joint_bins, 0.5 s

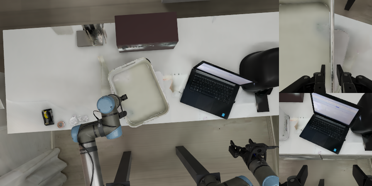R joints -74 -54 -112 -79 83 15, 366 -376 406, 45 -3 -89, -1 -100 2, 88. L joints -82 -105 -83 -79 84 170, 626 229 258, 3 -9 -100, -30 95 -10, 26. Camera 611 111 1552, 4 -1 -100, -9 -100 0

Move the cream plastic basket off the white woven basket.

128 128 128 128 128 128 255 128 128 125 131 128 128 0
